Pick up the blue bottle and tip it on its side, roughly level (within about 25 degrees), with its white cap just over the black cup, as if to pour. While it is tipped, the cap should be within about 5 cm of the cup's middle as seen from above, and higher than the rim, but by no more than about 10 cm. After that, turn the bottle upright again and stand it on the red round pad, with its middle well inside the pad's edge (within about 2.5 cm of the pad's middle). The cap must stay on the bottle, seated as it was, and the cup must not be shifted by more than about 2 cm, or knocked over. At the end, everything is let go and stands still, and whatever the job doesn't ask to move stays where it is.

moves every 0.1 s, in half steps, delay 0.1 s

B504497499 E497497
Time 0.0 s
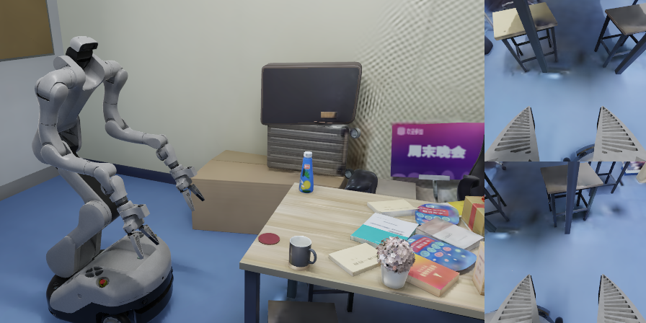C520 R395762667546587481465498406120e289656720 L440759779550585483467501406119e329656829 E500530

B508494499
B512492500
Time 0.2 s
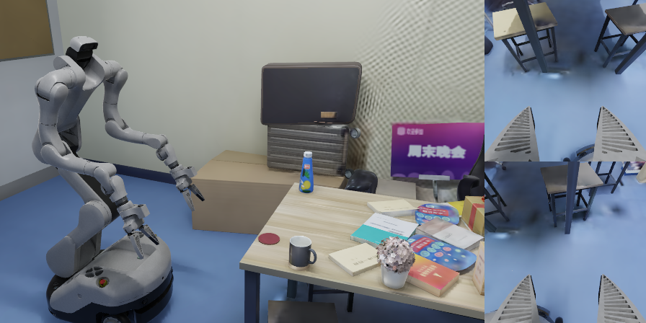C520 R395762667546587481465498406120e290656720 L440759779550585483467501406119e329656829 E500530

B516489500
B518488500
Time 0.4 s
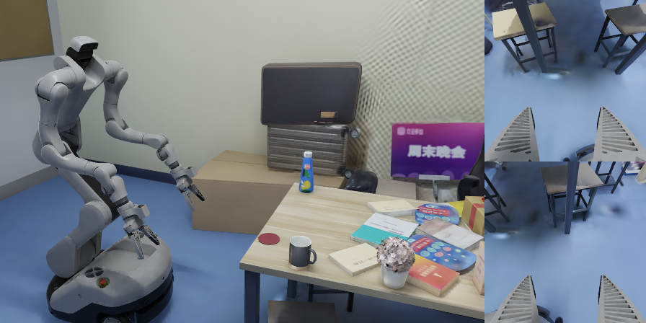C520 R396762666546587481465498406120e291656719 L441759778550585483467501406119e330656828 E500530

B519487500
B519487500
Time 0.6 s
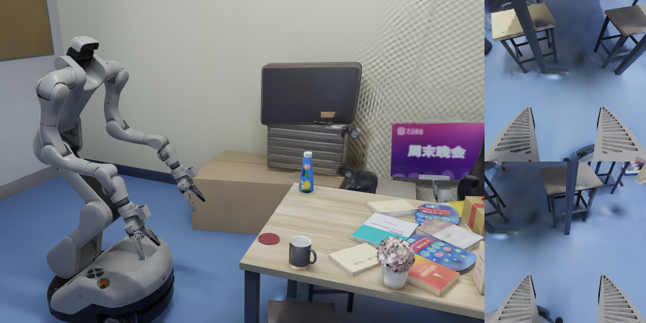C520 R398762664546587481465498406120e292656717 L442759776550585483467501406119e331656826 E500530

B519486500
B519486500
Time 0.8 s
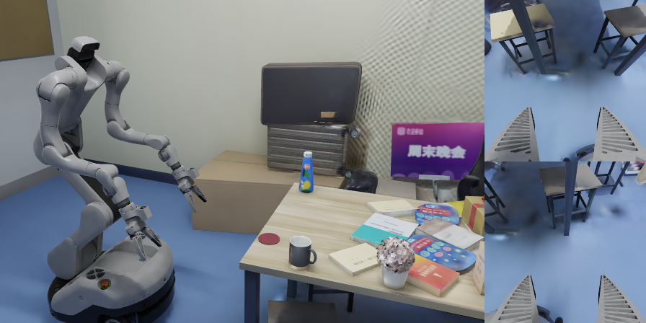C520 R399762662546587481465498406120e294656715 L444759774550585483467501406119e333656824 E500530

B519486500
B519487500
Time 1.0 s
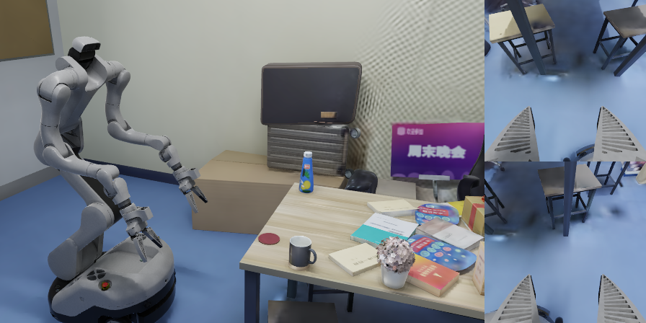C520 R401762660546587481465498406120e295656713 L445759772550585483467501406119e334656822 E500530

B519487500
B519487500
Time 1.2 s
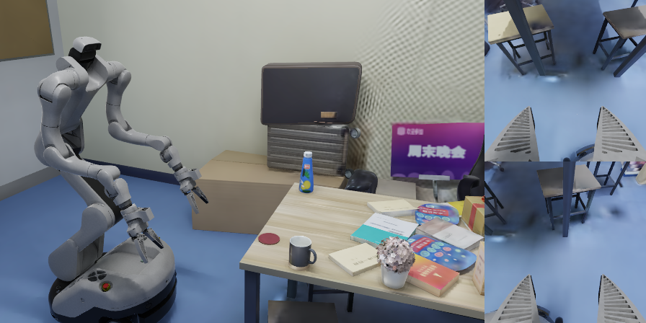C520 R402762658546587481465498406120e297656711 L447759770550585483467501406119e336656820 E500530

B518487500
B518487500
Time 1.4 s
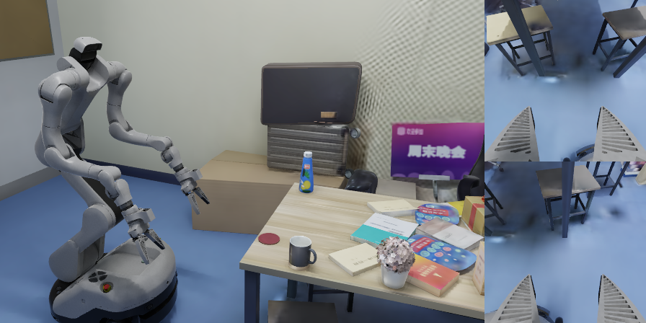C520 R404762656546587481465498406120e298656709 L448759768550585483467501406119e337656818 E500530

B518487500
B519487500
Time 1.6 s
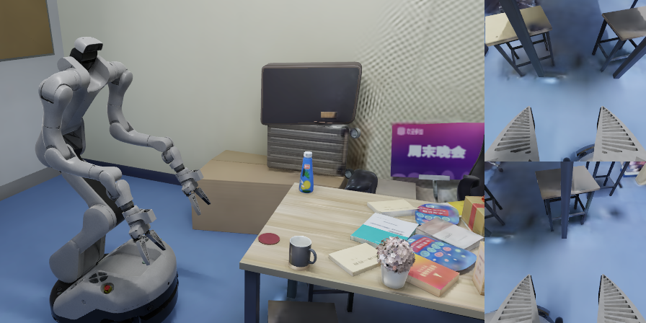C520 R405762654546587481465498406120e300656707 L450759766550585483467501406119e339656816 E500530

B519486500
B519486500
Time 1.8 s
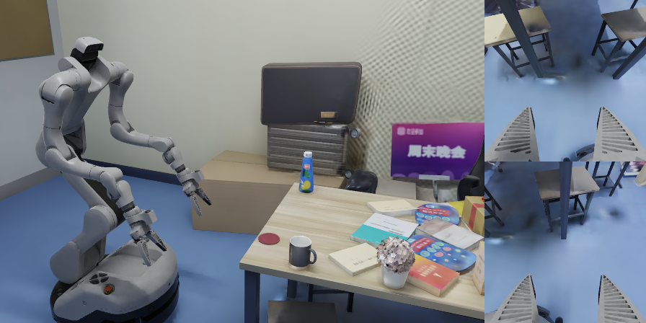C520 R407762652546587481465498406120e301656705 L452759764550585483467501406119e341656814 E500530

B519486500
B519487500
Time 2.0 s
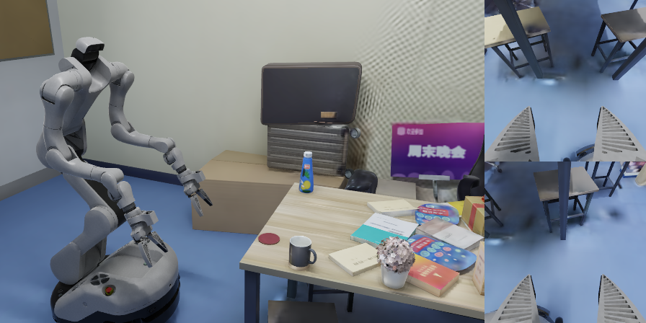C520 R408762650546587481465498406120e303656704 L453759762550585483467501406119e342656812 E500530

B519487500
B519487500
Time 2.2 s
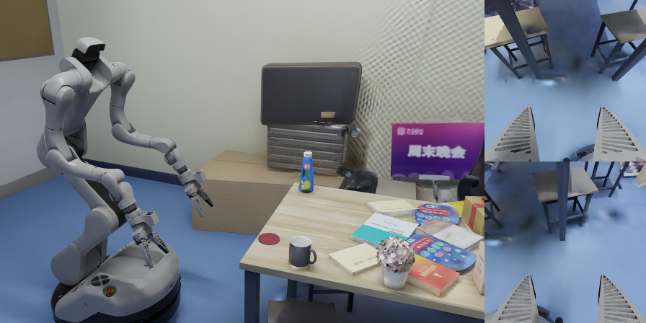C520 R410762648546587481465498406120e304656702 L454759760550585483467501406119e343656810 E500530

B519487500
B519487500
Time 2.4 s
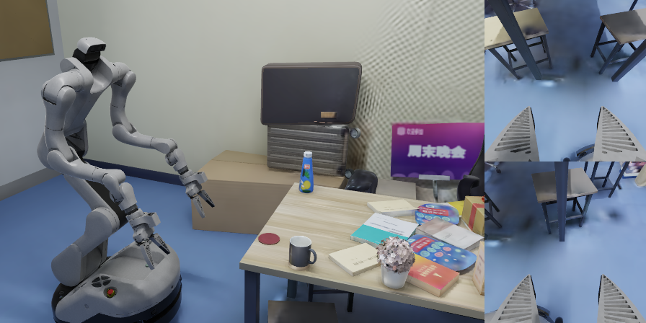C520 R411762646546587481465498406120e306656700 L456759758550585483467501406119e345656808 E500530

B519486500
B519486500
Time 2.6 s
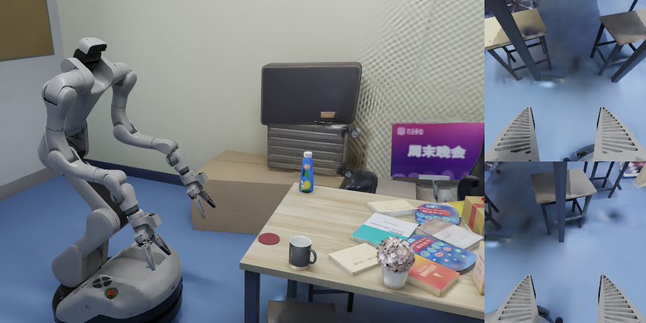C520 R413762644546587481465498406120e307656698 L457759756550585483467501406119e346656806 E500530

B519486500
B519487500
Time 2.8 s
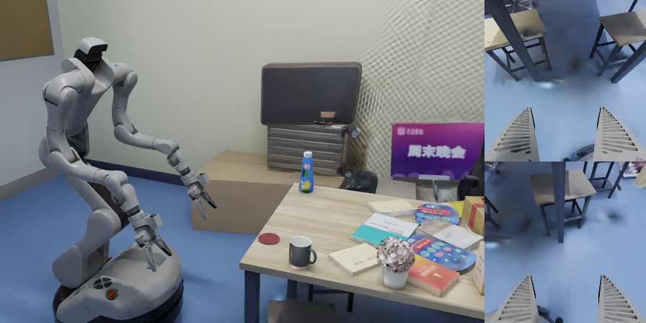C520 R414762642546587481465498406120e309656696 L459759754550585483467501406119e348656804 E500530

B519487500
B518487500
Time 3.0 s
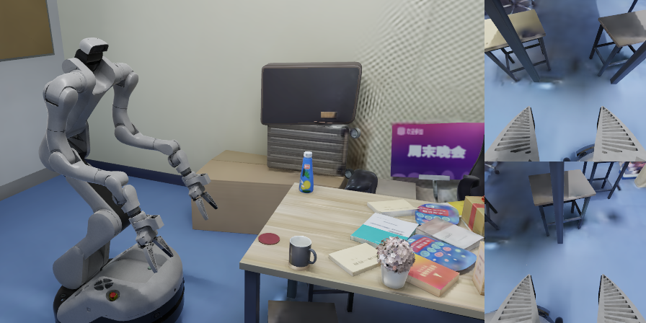C520 R416762640546587481465498406120e311656693 L461759752550585483467501406119e350656802 E500530

B518487500
B518487500
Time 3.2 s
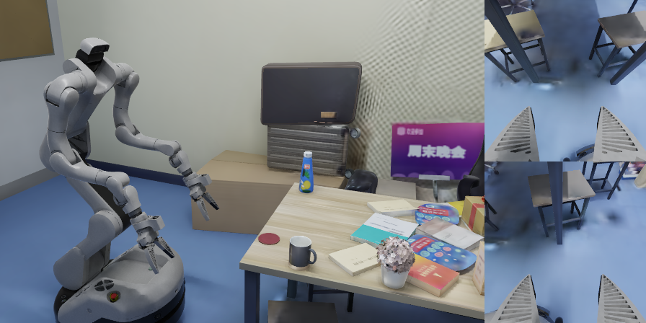C520 R417762638546587481465498406120e312656692 L462759751550585483467501406119e351656801 E500530

B519487500
B519487500
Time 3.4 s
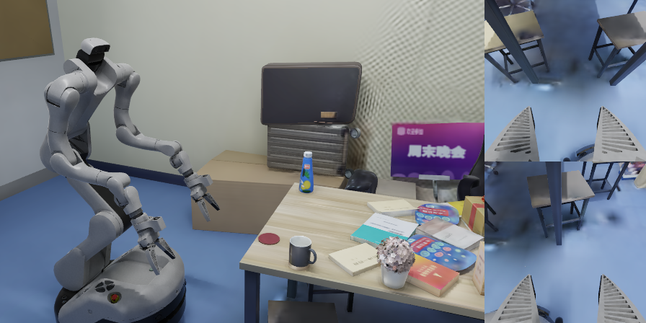C520 R419762637546587481465498406120e313656690 L463759749550585483467501406119e352656799 E500530

B519486499
B519486500
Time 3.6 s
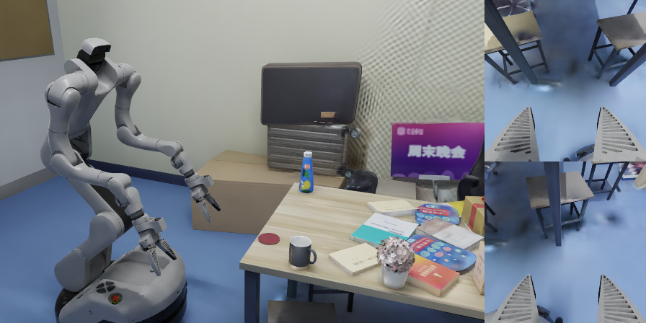C520 R420762635546587481465498406120e315656688 L465759747550585483467501406119e354656797 E500530

B519486500
B519487500
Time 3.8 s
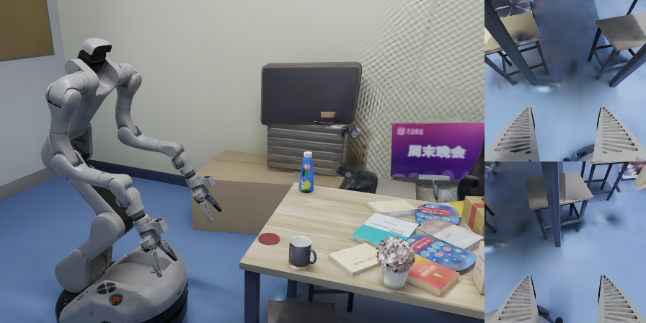C520 R422762633546587481465498406120e316656686 L466759745550585483467501406119e355656795 E500530

B519487500
B519487500
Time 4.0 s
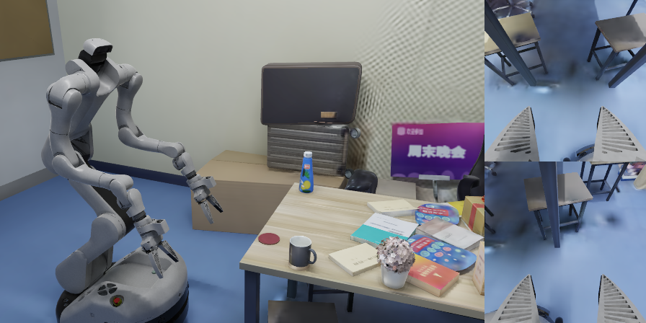C520 R423762631546587481465498406120e318656684 L468759743550585483467501406119e357656793 E500530

B519487500
B519487500
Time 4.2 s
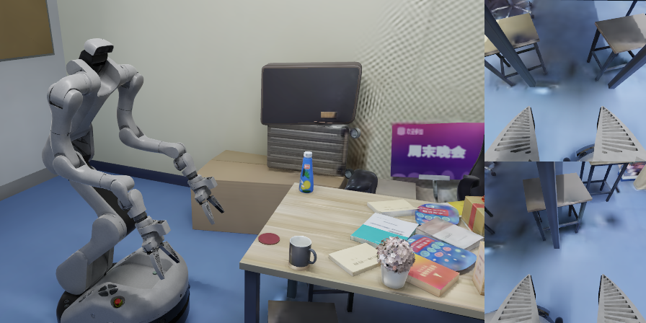C520 R425762629546587481465498406120e319656682 L469759741550585483467501406119e358656791 E500530

B519487500
B519486500
